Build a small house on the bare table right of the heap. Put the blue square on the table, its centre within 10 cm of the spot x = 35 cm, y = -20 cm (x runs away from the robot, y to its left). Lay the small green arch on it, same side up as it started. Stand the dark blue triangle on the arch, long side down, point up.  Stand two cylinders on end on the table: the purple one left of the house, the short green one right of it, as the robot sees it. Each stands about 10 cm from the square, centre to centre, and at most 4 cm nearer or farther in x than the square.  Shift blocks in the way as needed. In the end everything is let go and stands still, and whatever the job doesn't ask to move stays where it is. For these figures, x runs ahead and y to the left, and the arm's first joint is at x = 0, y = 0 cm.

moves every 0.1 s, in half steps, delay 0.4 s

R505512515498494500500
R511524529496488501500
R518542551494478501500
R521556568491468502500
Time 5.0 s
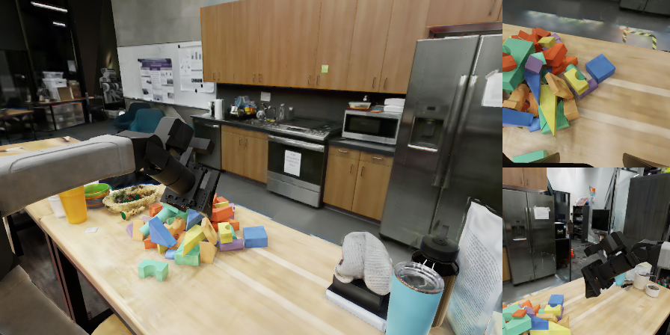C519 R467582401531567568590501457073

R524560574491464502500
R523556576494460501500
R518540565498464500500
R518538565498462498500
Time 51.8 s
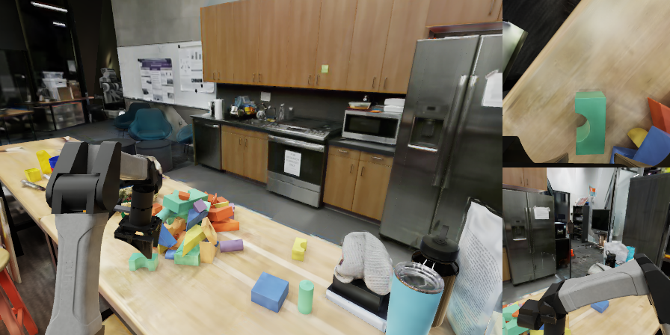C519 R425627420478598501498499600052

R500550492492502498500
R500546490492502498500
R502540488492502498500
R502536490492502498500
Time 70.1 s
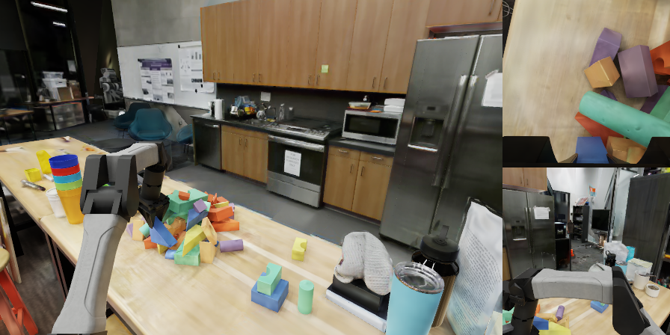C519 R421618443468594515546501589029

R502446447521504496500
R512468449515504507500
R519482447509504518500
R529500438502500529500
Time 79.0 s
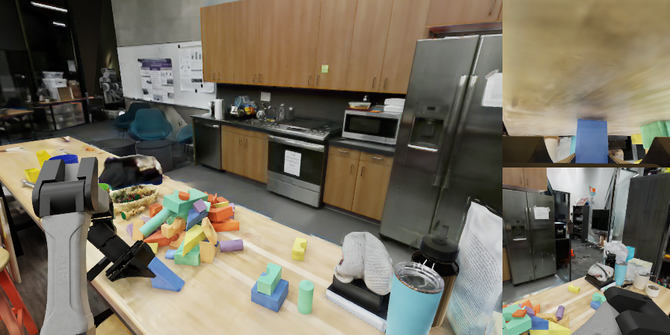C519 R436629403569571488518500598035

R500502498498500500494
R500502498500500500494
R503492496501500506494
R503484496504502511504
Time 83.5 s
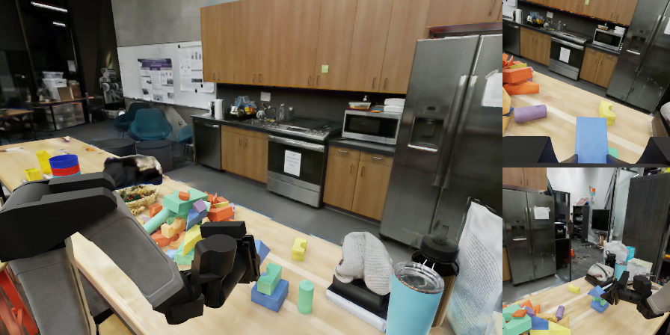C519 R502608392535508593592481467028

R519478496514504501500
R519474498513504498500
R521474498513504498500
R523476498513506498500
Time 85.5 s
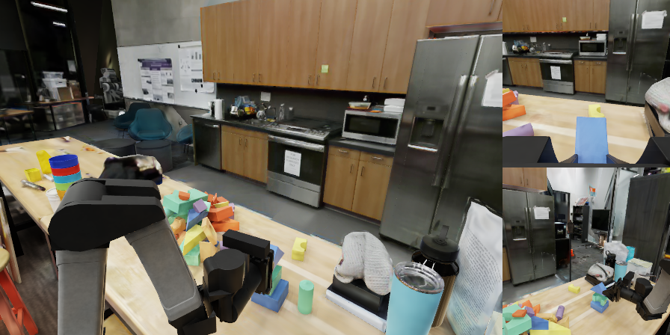C519 R510608389543498590590502457028

R499522496
R499532496
R496538497
R492534498
R490528498
R490522498
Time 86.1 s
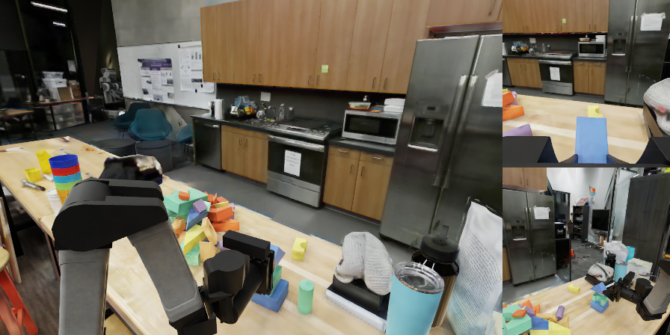C519 R510609389544498590590501457028

R488524498
R488528498
R488532498
R486528497
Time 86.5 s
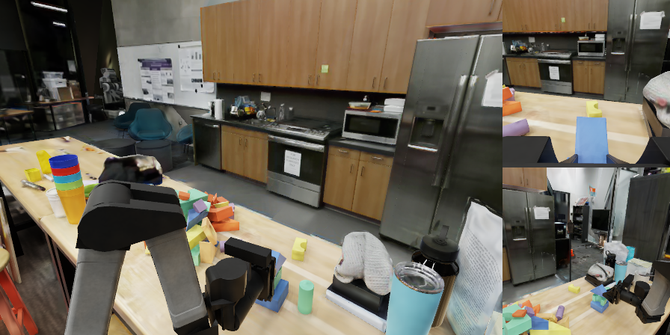C519 R511612389544497590590501456028

R486522497
R486516497
R486516497
R486520497
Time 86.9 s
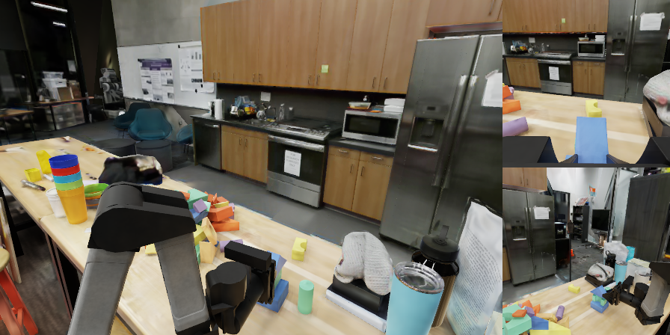C519 R511614389544497590590500456028

R486520497497498505500
R488518498
R492512498
R496508499
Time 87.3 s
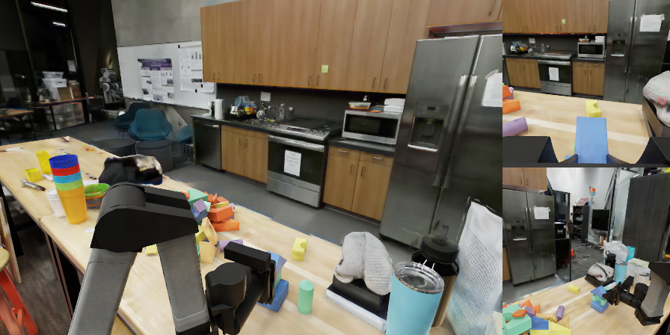C519 R511614389544496590590500456028

R496506499
R498506500
R498506500
R498506500
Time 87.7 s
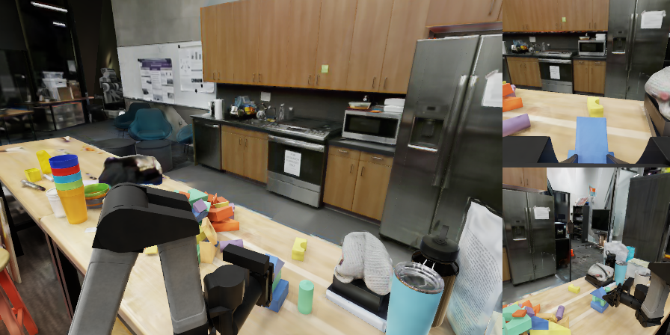C519 R510616389543497590590501457028

R498506500
R498504500
R498504500
R498504500
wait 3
R500500500500500500540
R500498500500500500540
R500492498500500500531
R505484497500502498509
R502470492
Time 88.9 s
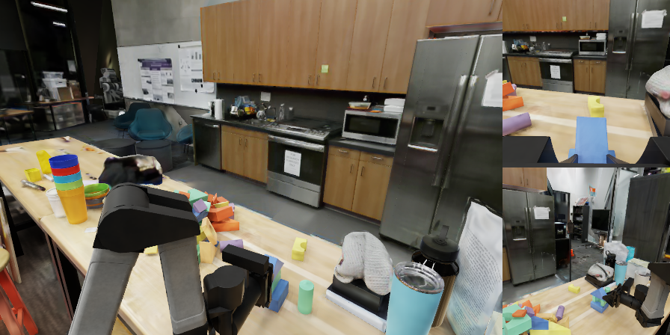C519 R510616389543498590590501457033

R503452486504502493500
R497430483502504492500
R493418482501506494500
R482422490496512501500
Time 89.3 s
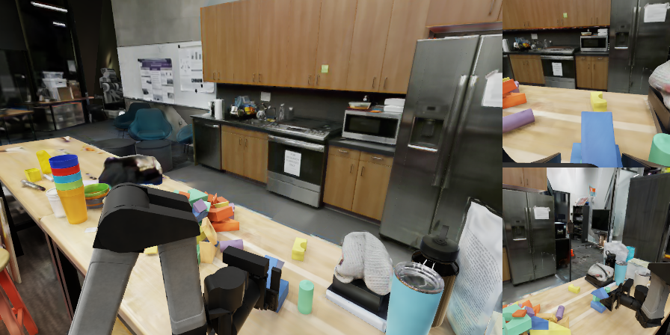C519 R508618388542501591591504458068

R478436496490518510500
R473462505482528521500
R467484514476534530500
R472500519470540537500
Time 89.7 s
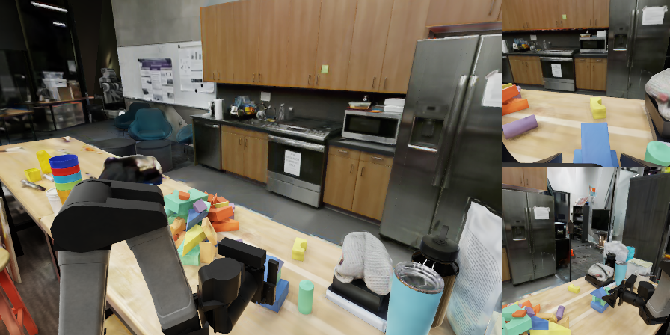C519 R507610386543500590590502457067

R482502519468546538500
R489508524465548540500
R488512528465550540500
R489524536467548542500
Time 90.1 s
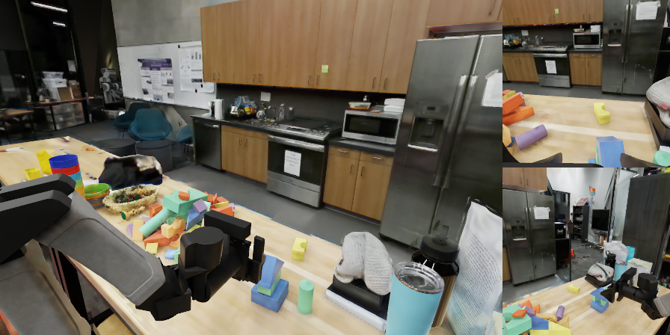C519 R499601389549508587587505451067

R489532543467546542500
R500528520476538530500
R495524524478536528500
R491516535480536529500
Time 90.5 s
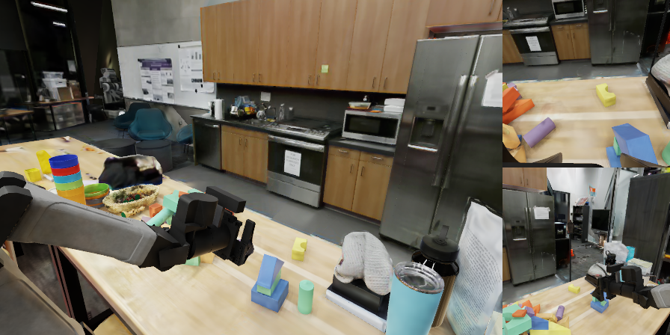C519 R494601398556531577578511438067

R498502538487530522500
R489500553489528522500
R488508551487532526500
R493504545490528520500
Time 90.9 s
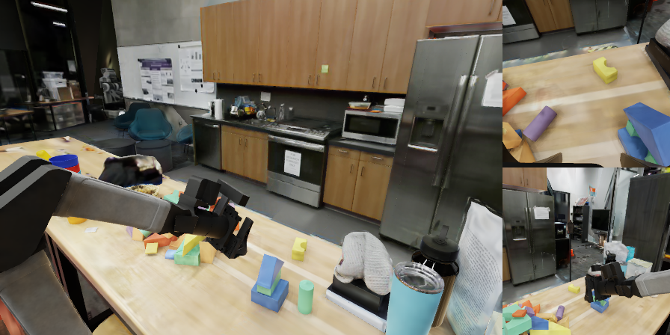C519 R491608405558554562567513426067

R487508553489528522500
R483512552487530524500
R492508551490528520500
R488512559490530520500
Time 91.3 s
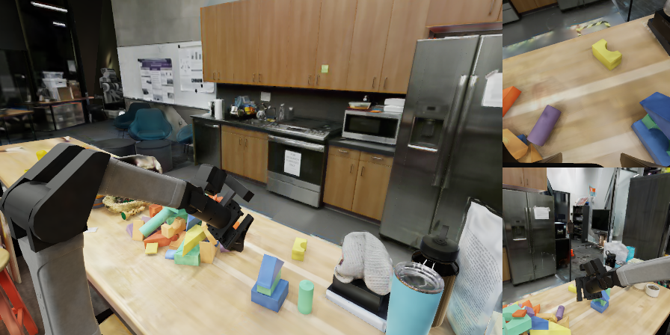C519 R489611414555567550557514419067

R485514552489532522500
R489510553490530518500
R488510549493528517500
R487508536493524515500
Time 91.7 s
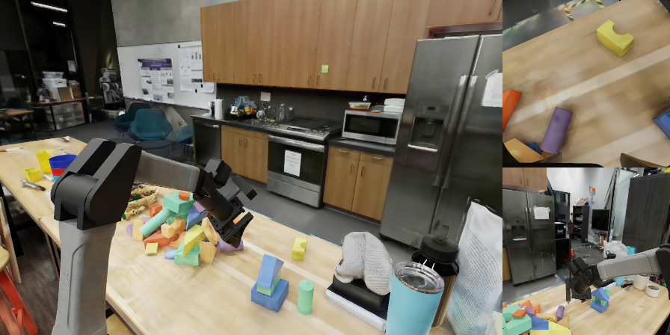C519 R486615423550577539546514412067

R491504535493522513500
R492502531496518509500
R493496525499514506500
R491496523499512506500
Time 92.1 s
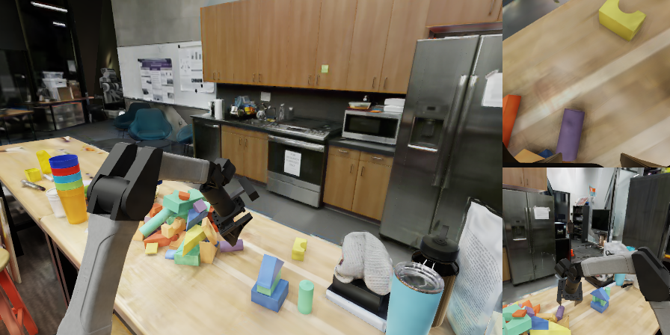C519 R484620431544585528534513407067

R492494527501510504500
R494494531501510504500
R492494531501508504500
R492494531501508504500
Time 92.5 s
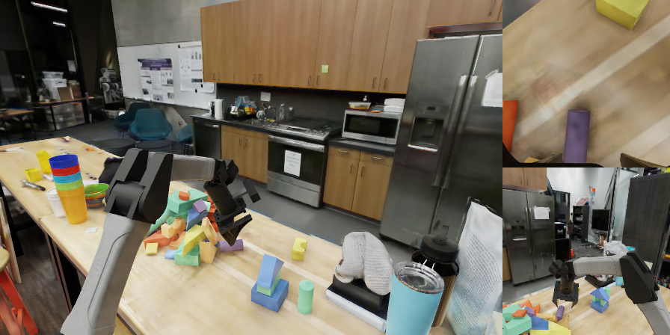C519 R484622434541589520526510404067

R492494527504506503500
R494492521504506501500
R495490515504504499500
R498488518507502497500
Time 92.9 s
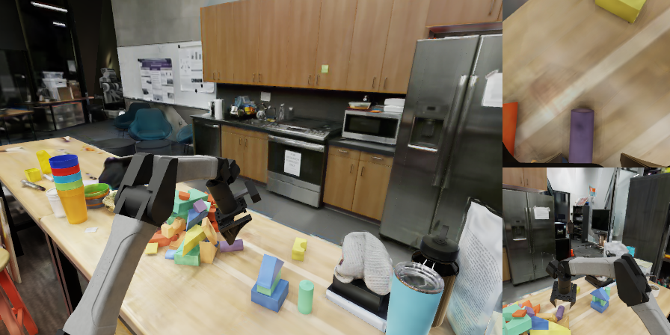C519 R483623437538591517522509403067

R500486520507502495500
R500486522507502495500
R502488521507502495500
R503492515505502495500
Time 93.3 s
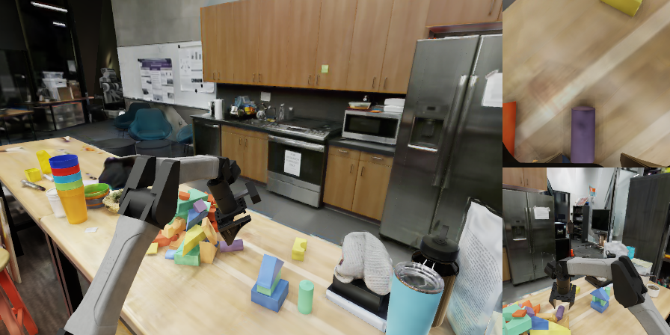C519 R482624437536592514520507402067

R505498505
R507500504
R508500502
R505500503
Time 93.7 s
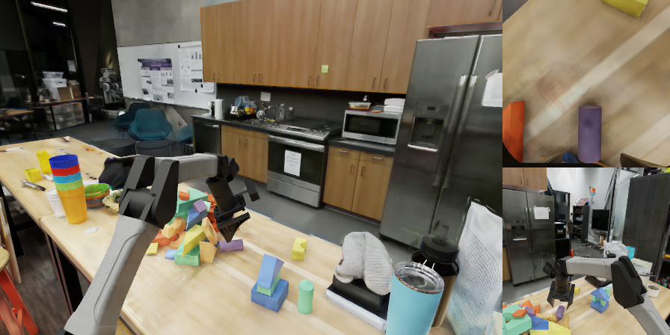C519 R481622440537592517519510402067

R504500503
hold
hold
hold
